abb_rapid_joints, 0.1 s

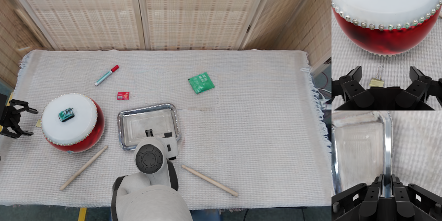R joints 74 24 -27 -145 32 183 50, 414 63 39, 34 8 -94, -91 -22 -35, 14. L joints 22 37 24 -103 -42 106 107, 469 548 70, 4 -57 -82, -100 -9 1, 85. Camera 210 -13 871, 39 3 -92, 6 -100 -1
T_ROB_R: MoveAbsJ [74.4,24.4,-27.2,-144.7,32.1,183.1,50.5], vmax, fine, tool0;
T_ROB_R: g_MoveTo 13.8;
T_ROB_L: MoveAbsJ [21.7,36.6,23.6,-103.5,-41.9,106.1,107.4], vmax, fine, tool0;
T_ROB_L: g_MoveTo 85.0;

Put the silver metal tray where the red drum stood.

T_ROB_R: MoveAbsJ [71.3,25.6,-24.0,-144.0,32.3,184.0,50.1], vmax, fine, tool0;
T_ROB_R: g_MoveTo 0.0;
